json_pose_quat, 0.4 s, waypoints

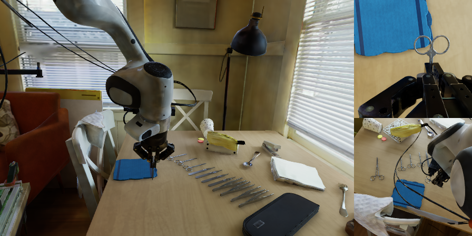R 486 53 83, 10 36 -93, 92 -38 -4, 5. Camera 252 -579 432, 43 86 -27, 90 -44 3
{"arm": {"position": [0.486, 0.053, 0.083], "rotation": [0.123, -0.817, -0.544, -0.145], "gripper": 0.005}}

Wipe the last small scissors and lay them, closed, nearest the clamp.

{"arm": {"position": [0.476, 0.111, 0.091], "rotation": [0.133, -0.792, -0.568, -0.182], "gripper": 0.000}}
